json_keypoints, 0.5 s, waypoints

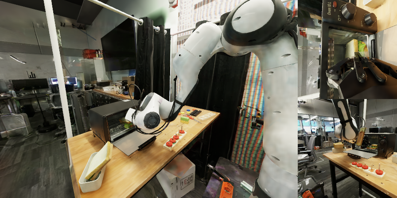R 664 81 108, 86 -34 -37, -40 -3 -91, 0. Camera 91 458 421, 72 -65 -24, -68 -73 -4
{"arm": {"points": [560.8, 121.8, 152.4, 668.5, 81.3, 116.9, 660.4, 80.7, 98.6]}}

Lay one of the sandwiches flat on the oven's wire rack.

{"arm": {"points": [587.0, 122.8, 141.9, 692.9, 80.9, 102.8, 684.2, 80.3, 84.8]}}
